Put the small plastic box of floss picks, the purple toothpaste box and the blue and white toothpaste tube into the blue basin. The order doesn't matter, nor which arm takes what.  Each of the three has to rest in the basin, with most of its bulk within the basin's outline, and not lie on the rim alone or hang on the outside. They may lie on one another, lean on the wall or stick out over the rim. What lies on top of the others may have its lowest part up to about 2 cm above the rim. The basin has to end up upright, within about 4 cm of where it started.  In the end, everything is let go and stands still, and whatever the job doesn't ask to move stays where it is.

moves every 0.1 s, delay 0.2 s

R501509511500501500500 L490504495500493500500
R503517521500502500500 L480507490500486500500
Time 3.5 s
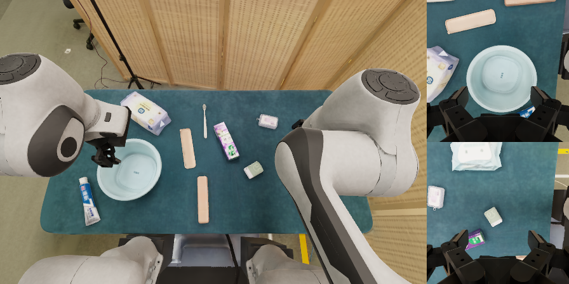C568 R558634294501600502497502400085e553552175 L431635300499600502498502400085e428553179

R504524530499503500500 L471510486500483500500
R504523530 L472510486500482500500
R503519529500502500500 L472511486500481500500
R503520527500503500500 L472511486500481500500
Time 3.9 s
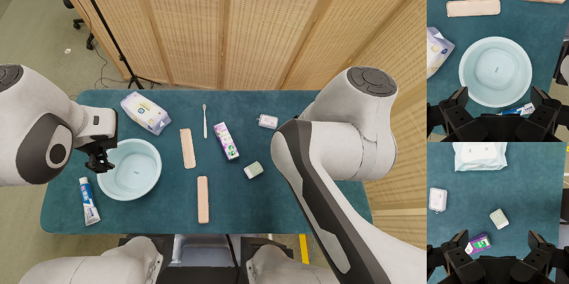C568 R559641302501600502495502400085e553548184 L423637296500600501518501402085e431554177

R504521528500503500500 L471511486500481501500
R504522529500503500500 L472511486500481501500
R504521529 L472511487500482500500
R504521528499502500500 L472511486501482500500
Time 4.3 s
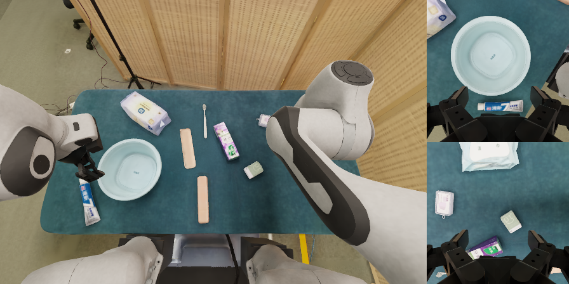C568 R560651314501600502490502400085e554545202 L410642290499600500549501413085e437556174

R504521528499503500500 L471510486500481500500
R503521529500503500500 L472510486500481501500
R503522529500502500500 L471511487500481500500
R503521528500503500500 L471511487500481500500
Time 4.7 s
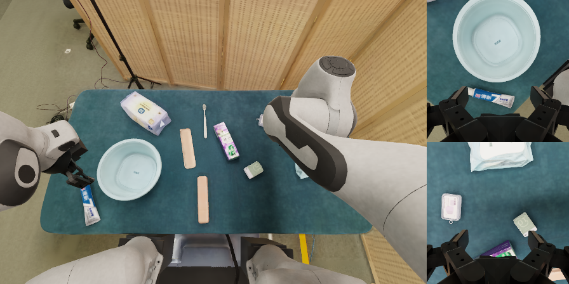C568 R562660325500600501487501401085e555545218 L398646284499600500571501430085e442557175

R504521528500503500500 L471512486500482500500
R504521528500502500500 L471511487500482501500
R504522528499502500500 L472511487500481500500
R504522529499503500500 L471511487500481500500
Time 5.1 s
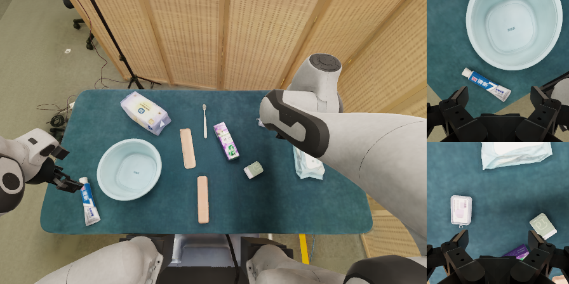C568 R563669336500600501484501401085e556548233 L386651278499600500588501452085e446555179

R504522529500503500500 L471511487500481500500
R504521528500503500500 L471510486499482500500
R504520527 L471511486499482500500
R504520527500502500500 L470510487500481500500
